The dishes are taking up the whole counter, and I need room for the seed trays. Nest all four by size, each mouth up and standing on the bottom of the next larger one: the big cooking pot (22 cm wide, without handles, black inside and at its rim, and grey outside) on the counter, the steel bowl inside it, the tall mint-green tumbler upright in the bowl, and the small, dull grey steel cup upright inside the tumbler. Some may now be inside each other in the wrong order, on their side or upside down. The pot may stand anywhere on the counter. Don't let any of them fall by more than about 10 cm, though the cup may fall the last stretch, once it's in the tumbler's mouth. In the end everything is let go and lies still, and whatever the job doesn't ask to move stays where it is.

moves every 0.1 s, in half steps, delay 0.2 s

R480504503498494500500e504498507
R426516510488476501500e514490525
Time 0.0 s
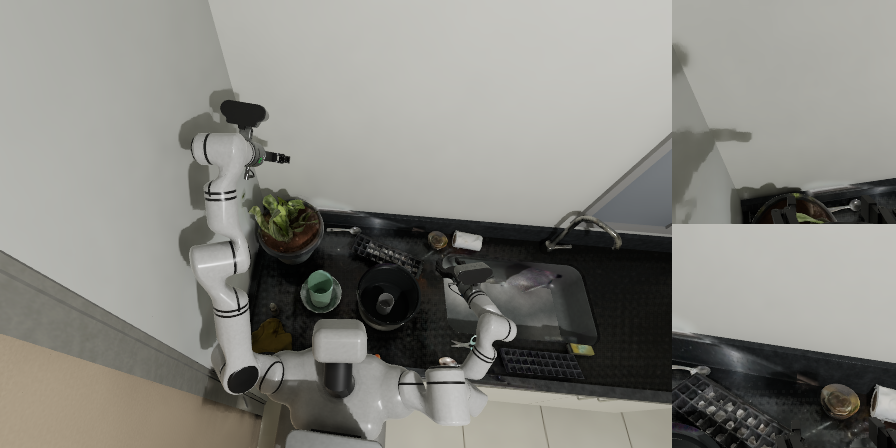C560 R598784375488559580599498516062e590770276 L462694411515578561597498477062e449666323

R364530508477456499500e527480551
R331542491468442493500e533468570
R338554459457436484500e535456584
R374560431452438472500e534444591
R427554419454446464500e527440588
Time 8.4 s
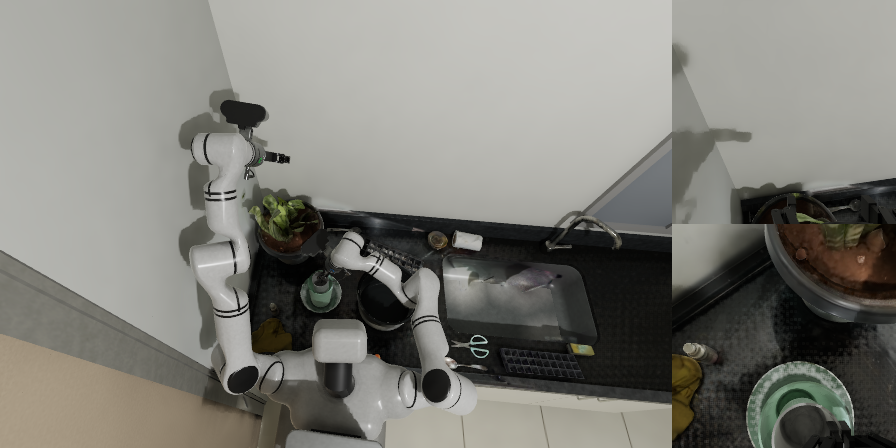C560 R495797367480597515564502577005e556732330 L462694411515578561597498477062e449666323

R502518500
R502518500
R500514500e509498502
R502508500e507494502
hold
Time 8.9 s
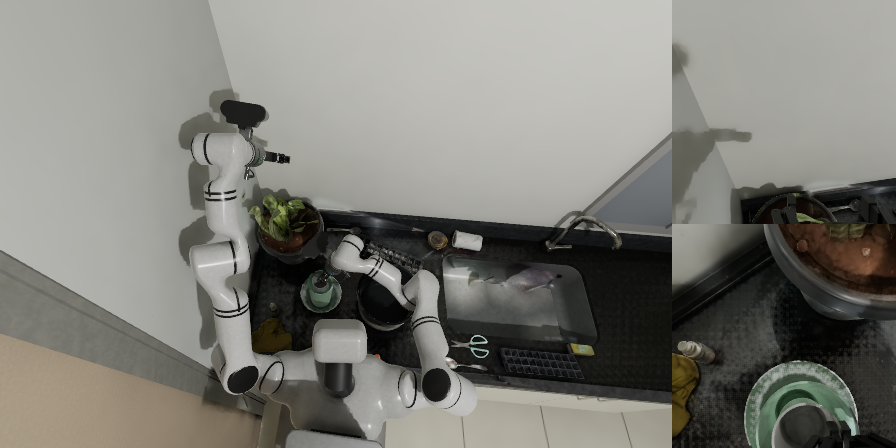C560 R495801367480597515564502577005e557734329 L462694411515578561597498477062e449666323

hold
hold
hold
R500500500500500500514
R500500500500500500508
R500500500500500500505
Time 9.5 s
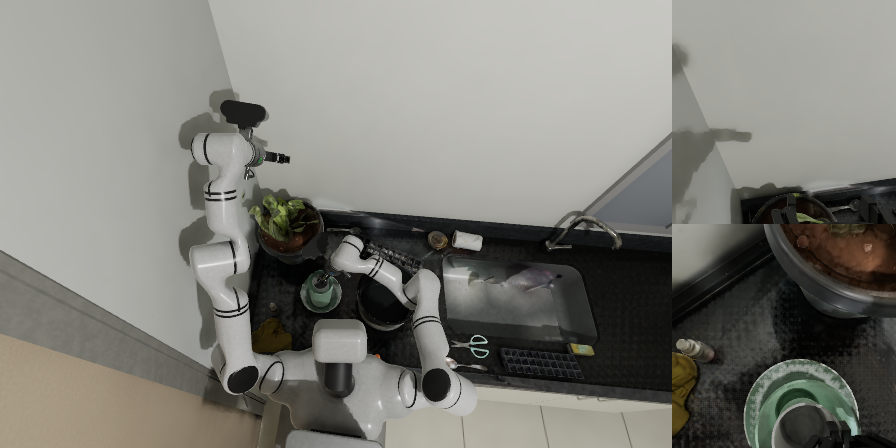C560 R495801367480597515564502577010e557733330 L462694411515578561597498477062e449666323

hold
hold
hold
R504476499500494500500
R505452497500488500500
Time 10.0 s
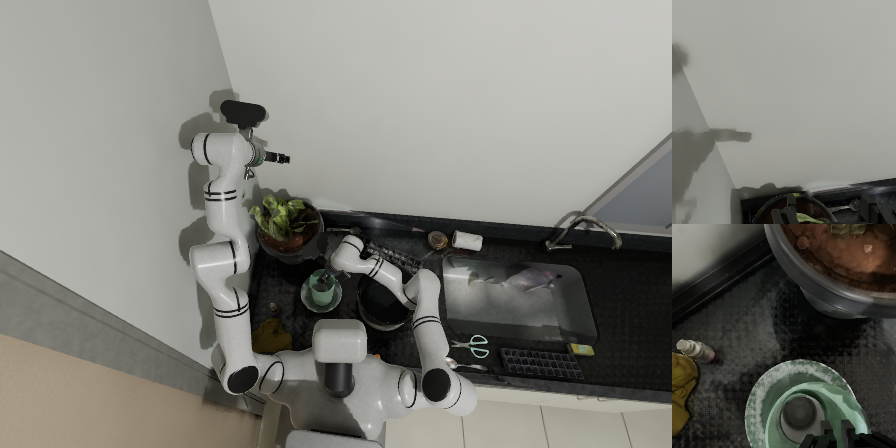C560 R495800367479597515564502577012e558732330 L462694411515578561597498477062e449666323

R509460504499494502518
R512482507497502503518
R516494508496504501513
R514496507496504501500
R514496507497506503500
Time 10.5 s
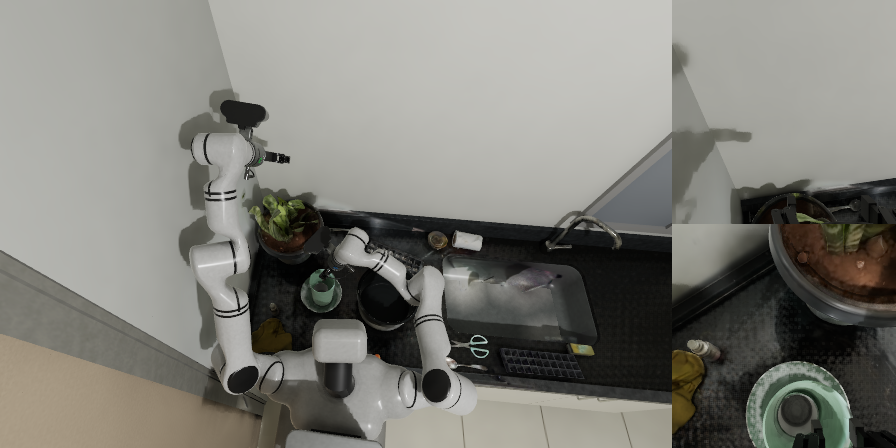C560 R497793369477597513562504578030e559729331 L462694411515578561597498477062e449666323

R514496505497504503500
R511496503
R506500501
hold
hold
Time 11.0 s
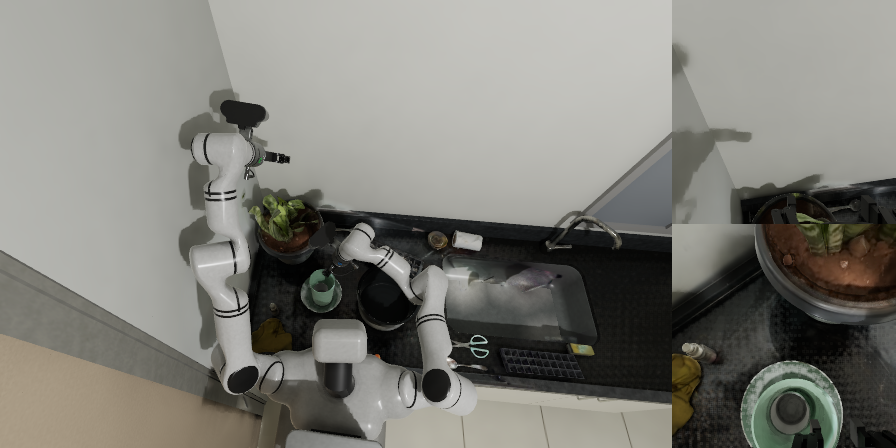C560 R499792370476596513564506577030e560729331 L462694411515578561597498477062e449666323

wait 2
R505520505
R507534511500502498500
R504532509
R497526503
R497526503
R496526501
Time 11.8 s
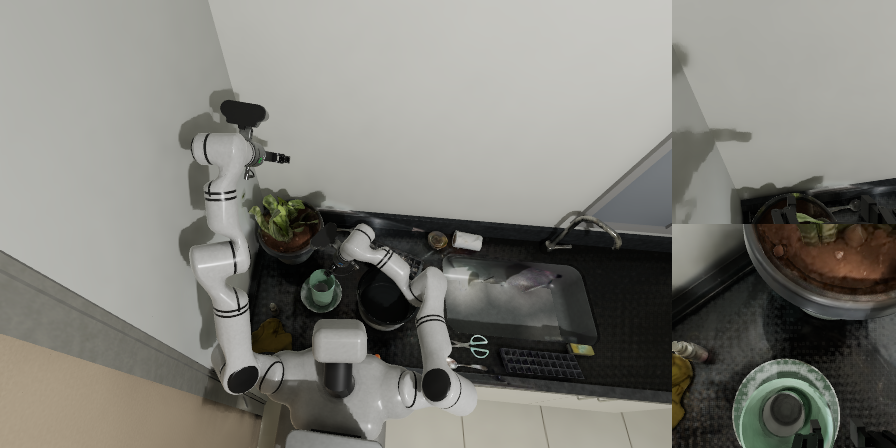C560 R500798372477597512564505576030e560731331 L462694411515578561597498477062e449666323

R496520501
R496518501
R498516500
R498516500
R496516501
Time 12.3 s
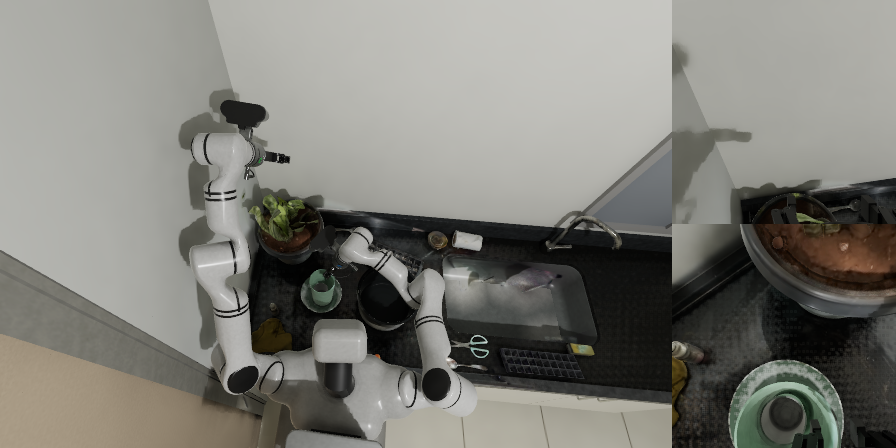C560 R499802372477597512564506576030e560733330 L462694411515578561597498477062e449666323

R498512500
R498506500502500500470
R500502500502500500470
R498502500500498500482
hold
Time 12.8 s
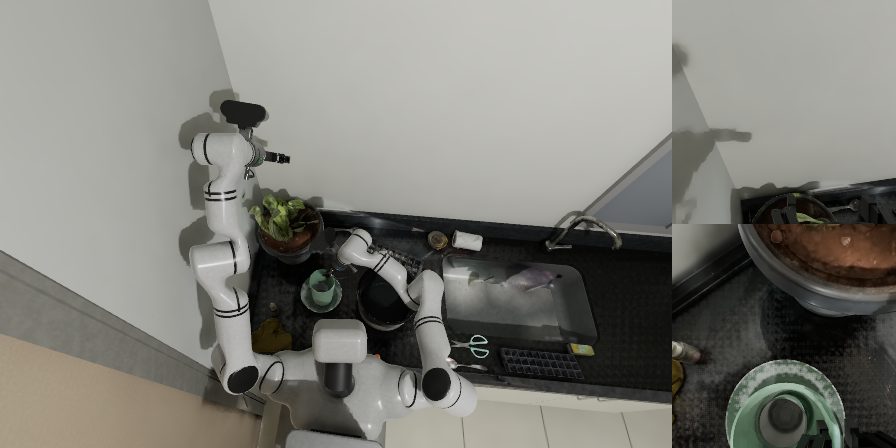C560 R499804372477597513564505576003e559734330 L462694411515578561597498477062e449666323

hold
hold
hold
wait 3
R495466495
R492428492
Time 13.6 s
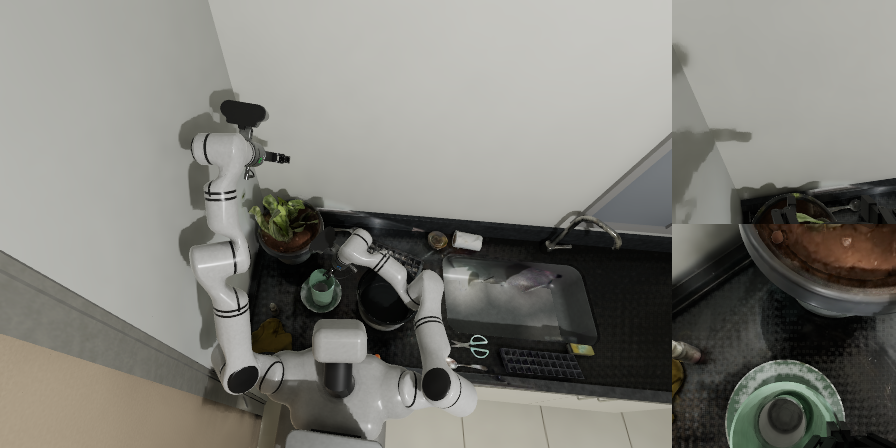C560 R499804372477597513564505577003e559733330 L462694411515578561597498477062e449666323

R480410478502494501498
R475414463502490501498
R483450471500492502498
R492480494
R501496504
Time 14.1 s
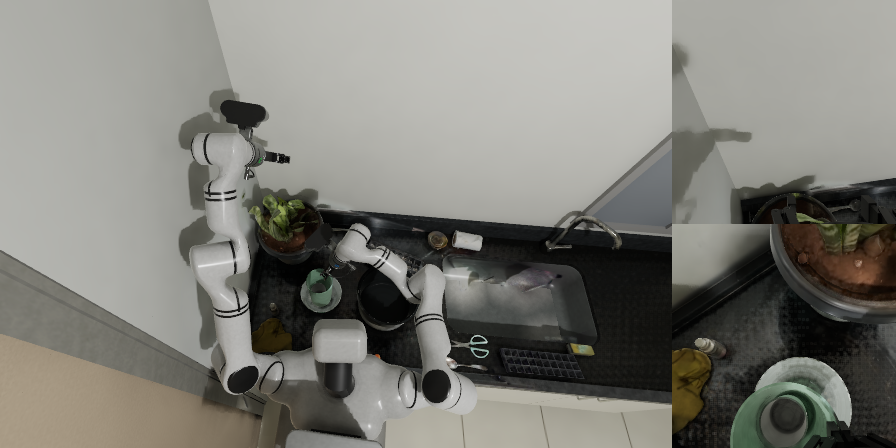C560 R496788366476597511561506579003e558727331 L462694411515578561597498477062e449666323

hold
R499498502
R497498503
hold
hold
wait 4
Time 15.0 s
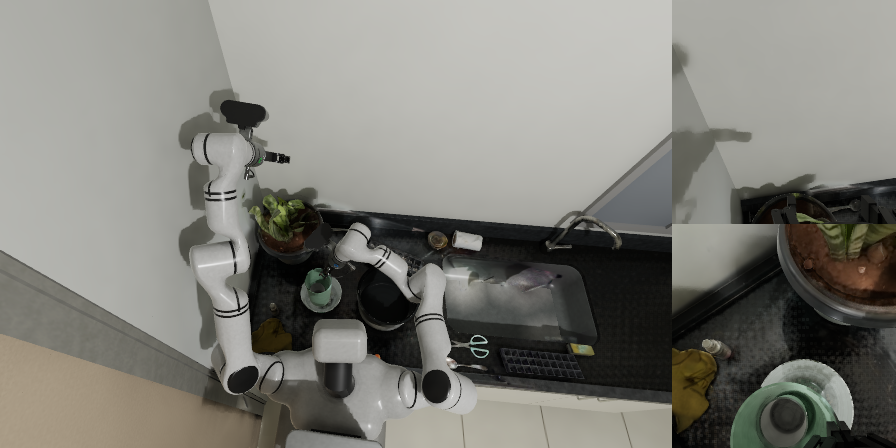C560 R496788366476596511560505580003e559726332 L462694411515578561597498477062e449666323

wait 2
R493488473500492500498
R485476446500484500498
R487478447500484500498
R490488449500484500498
R487492439500482500498
R484494434498480500498
R484506434498480499498
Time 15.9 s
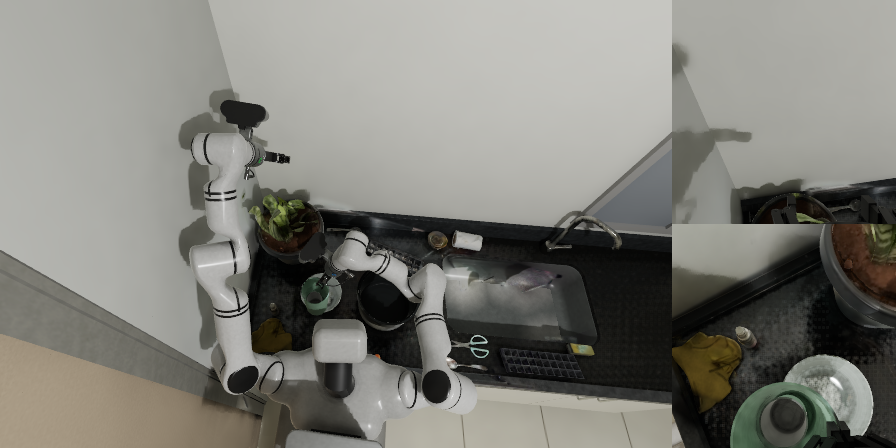C560 R492783354474596509549505587003e558727331 L462694411515578561597498477062e449666323

R484516432500482498498
R487518435498482500498
R494540456498488500498
R498560476500494498498
R497562480500496498498
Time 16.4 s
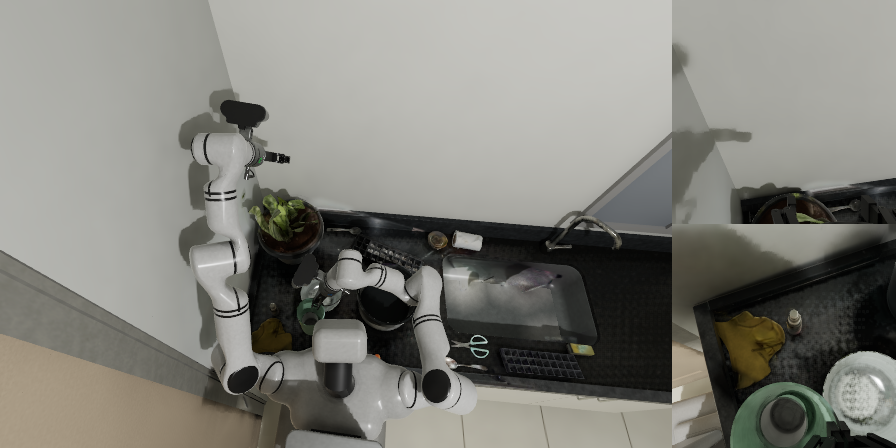C560 R488789339473596505536505593003e557731330 L462694411515578561597498477062e449666323

R497534486
R500530492
R500532498
R501534496
R501528498e512502499
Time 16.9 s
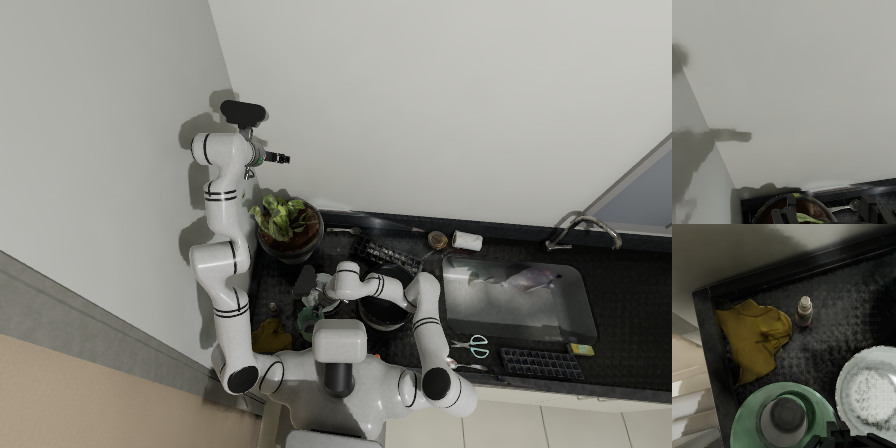C560 R487798337473596505534505594003e558737328 L462694411515578561597498477062e449666323

R503524497e513496503
R504516499
R502516500
R502518500
R502518500
